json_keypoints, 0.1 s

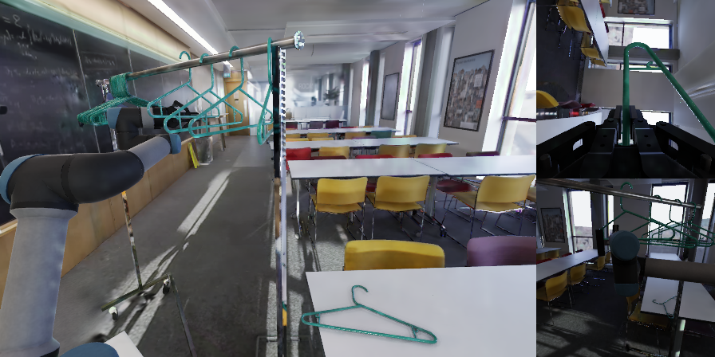R 506 510 671, 96 -27 -4, 5 4 100, 9. Camera 37 -504 723, 61 74 -28, 77 -64 -3
{"arm": {"points": [390.2, 542.8, 675.1, 504.8, 509.3, 656.6, 506.2, 510.5, 685.1]}}

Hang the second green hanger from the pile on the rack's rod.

{"arm": {"points": [384.7, 539.4, 666.8, 499.8, 506.3, 654.6, 500.3, 506.8, 675.1]}}
